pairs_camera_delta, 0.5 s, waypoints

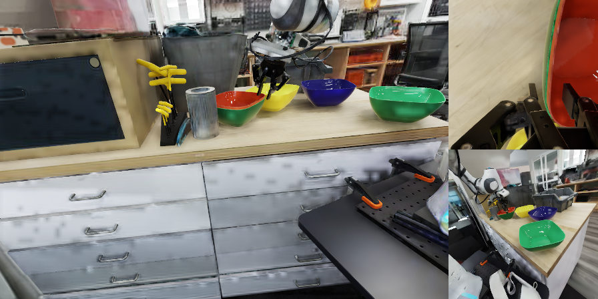R 143 -198 776, -19 78 59, -82 -45 35, 34. Camera 311, -8 -88 -47

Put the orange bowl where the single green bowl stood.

position x=-1 y=+3 z=+4 rotation rx=+1.4 ry=-0.1 rz=+0.7 grip=-1
